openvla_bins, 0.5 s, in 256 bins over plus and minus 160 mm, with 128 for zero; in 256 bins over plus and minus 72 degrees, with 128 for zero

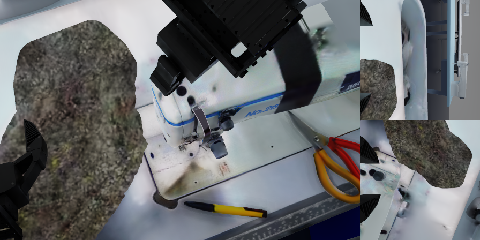R 5 -65 546, -16 14 98, 72 -66 22, 47. L -286 7 697, -22 -77 60, 97 -22 7, 94. Camera 762, 0 -35 -94

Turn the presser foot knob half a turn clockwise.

131 126 109 128 128 128 161 128 128 128 128 128 128 255
